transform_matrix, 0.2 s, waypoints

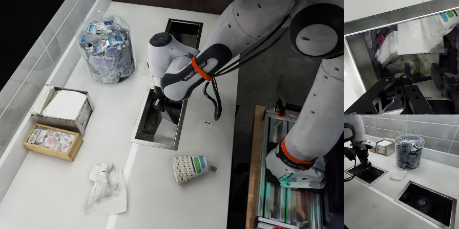R 501 -97 29, -1 0 -100, 18 98 0, 35. Camera 320 493 905, 13 -53 -84, -97 -24 0
matrix: -0.983 0.183 -0.008 0.501 0.183 0.983 -0.001 -0.097 0.008 -0.003 -1.000 0.029; gripper: 0.035

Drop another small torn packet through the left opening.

matrix: -0.986 0.166 -0.011 0.455 0.166 0.986 -0.011 -0.090 0.009 -0.012 -1.000 0.040
